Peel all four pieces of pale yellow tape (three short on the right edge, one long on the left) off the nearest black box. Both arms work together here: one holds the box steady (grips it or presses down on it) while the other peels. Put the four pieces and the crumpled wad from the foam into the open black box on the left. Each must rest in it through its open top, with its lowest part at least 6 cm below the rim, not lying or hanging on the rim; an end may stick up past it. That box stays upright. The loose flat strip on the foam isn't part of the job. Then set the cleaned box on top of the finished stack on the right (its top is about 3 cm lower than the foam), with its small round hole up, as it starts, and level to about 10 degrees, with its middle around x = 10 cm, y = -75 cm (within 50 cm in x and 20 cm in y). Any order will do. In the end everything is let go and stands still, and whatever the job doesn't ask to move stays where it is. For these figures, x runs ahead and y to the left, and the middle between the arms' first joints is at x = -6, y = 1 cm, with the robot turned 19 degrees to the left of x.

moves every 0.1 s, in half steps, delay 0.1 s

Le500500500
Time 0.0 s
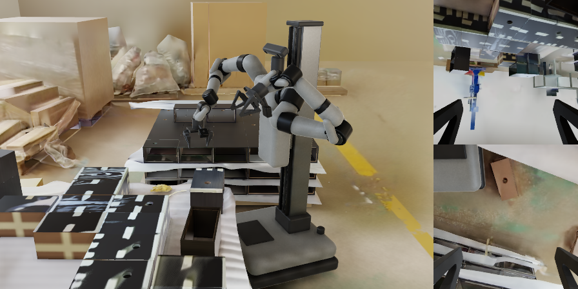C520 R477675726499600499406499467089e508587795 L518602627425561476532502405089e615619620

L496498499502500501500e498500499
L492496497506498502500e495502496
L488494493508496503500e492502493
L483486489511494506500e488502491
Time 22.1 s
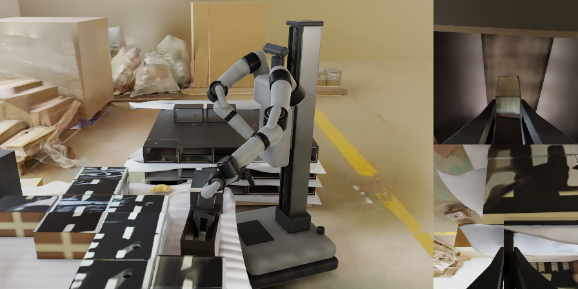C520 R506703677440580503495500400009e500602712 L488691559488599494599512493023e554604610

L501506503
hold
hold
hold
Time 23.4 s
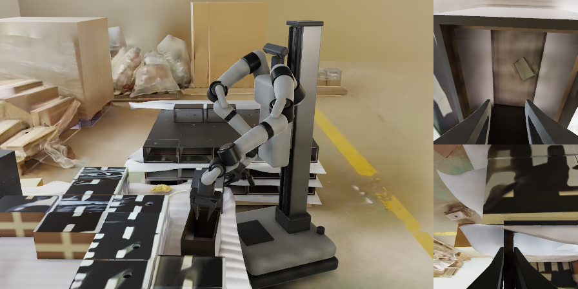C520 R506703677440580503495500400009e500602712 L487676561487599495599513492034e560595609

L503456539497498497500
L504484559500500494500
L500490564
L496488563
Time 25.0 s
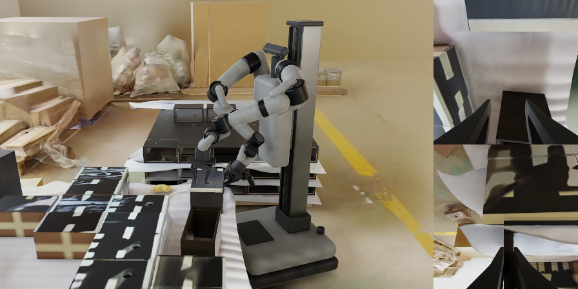C520 R506703677440580503495500400009e500602712 L484669612492600496599508494034e570579610

L498498576
L496496575
L499498578501500496500
L500498577
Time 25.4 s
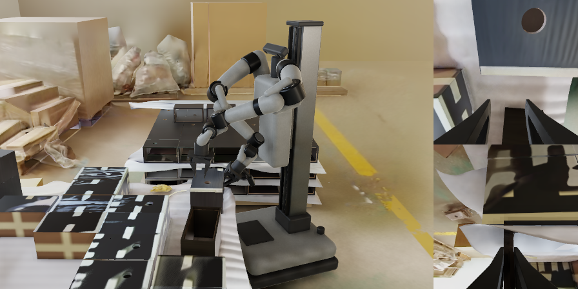C520 R506703677440580503495500400009e500602712 L483669626493600497600506494034e566579611

L500500577502500494500e473514503
L500500577e471516504
L500502577
L504504578502500494500
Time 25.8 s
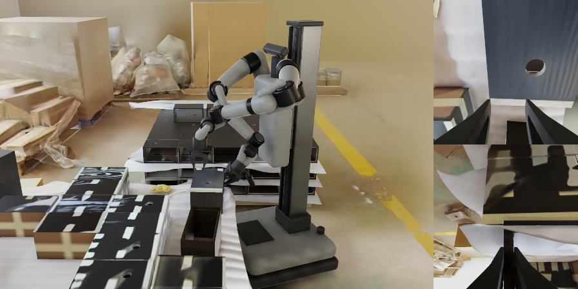C520 R506703677440580503495500400009e500602712 L481668641494600498600505495034e561581613

L504504578502500494500
L501502579
L505504580502502494500
L505502579503502492500
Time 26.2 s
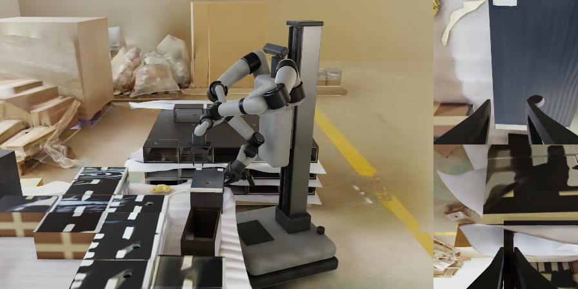C520 R506703677440580503495500400009e500602712 L480669655496600498600504496034e553584615

L504502578502502494500
L504504576
L506506577502502494500
L508522560503500492500
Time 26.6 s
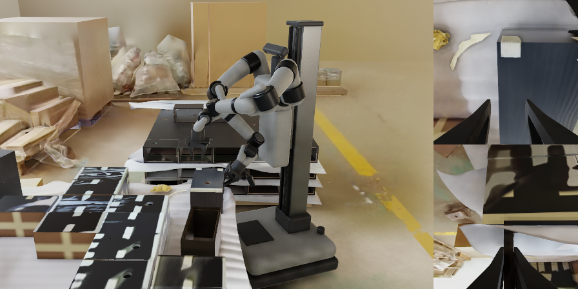C520 R506703677440580503495500400009e500602712 L479669669497600498600503495034e544587619

L510536544502500494500
L511532517
L507530505
L499528497
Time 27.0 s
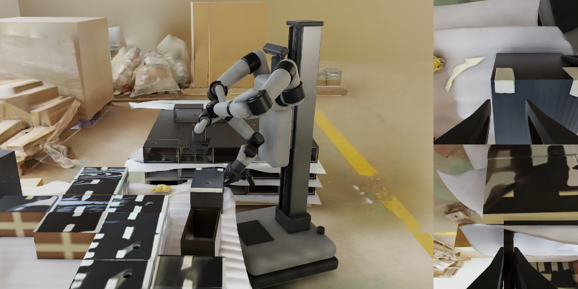C520 R506703677440580503495500400009e500602712 L480674677500600500600500494034e539592622

L503530499
L508528501
L504520501
L503518499
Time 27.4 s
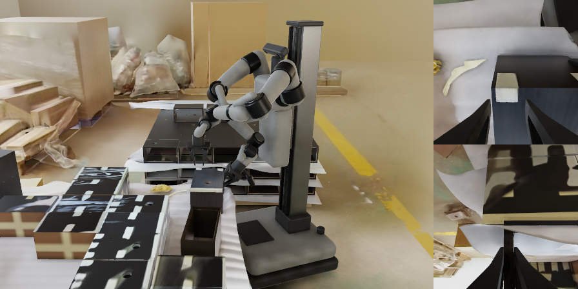C520 R506703677440580503495500400009e500602712 L480678677499600500600501495034e538594623

L503514499
L504516499
L504516501
L506518500
